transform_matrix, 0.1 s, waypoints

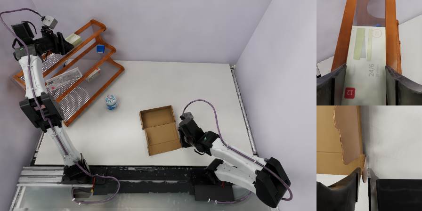R 172 -165 45, 52 23 -83, 28 -96 -9, 13. L 550 412 317, 83 -48 -29, -49 -87 2, 52. Camera -184 1 969, 52 -4 -85, 0 -100 5
right matrix: 0.811 0.275 0.516 0.172 0.180 -0.957 0.227 -0.165 0.556 -0.092 -0.826 0.045; gripper: 0.013
left matrix: 0.256 -0.492 0.832 0.550 -0.127 -0.870 -0.476 0.412 0.958 0.016 -0.285 0.317; gripper: 0.052

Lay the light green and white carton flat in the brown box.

right matrix: 0.810 0.277 0.517 0.173 0.182 -0.956 0.229 -0.165 0.558 -0.091 -0.825 0.045; gripper: 0.016
left matrix: 0.256 -0.498 0.829 0.551 -0.132 -0.867 -0.480 0.412 0.958 0.014 -0.287 0.333; gripper: 0.044
